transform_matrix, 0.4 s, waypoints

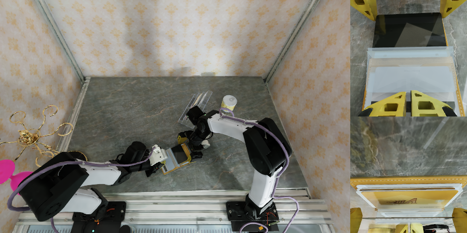R 247 -37 28, -21 46 -86, -92 -40 1, 84. L 202 57 20, 33 -72 -61, -91 -41 -2, 0. Camera -100 21 829, 56 -2 -83, 0 -100 2
right matrix: 0.343 -0.915 -0.212 0.247 -0.791 -0.403 0.460 -0.037 -0.506 0.010 -0.862 0.028; gripper: 0.084
left matrix: 0.232 -0.914 0.334 0.202 -0.564 -0.406 -0.719 0.057 0.792 -0.021 -0.610 0.020; gripper: 0.000

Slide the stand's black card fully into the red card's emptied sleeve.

right matrix: 0.343 -0.915 -0.214 0.245 -0.790 -0.404 0.461 -0.036 -0.508 0.012 -0.861 0.031; gripper: 0.079
left matrix: 0.270 -0.911 0.312 0.195 -0.596 -0.413 -0.688 0.065 0.756 0.000 -0.655 0.007
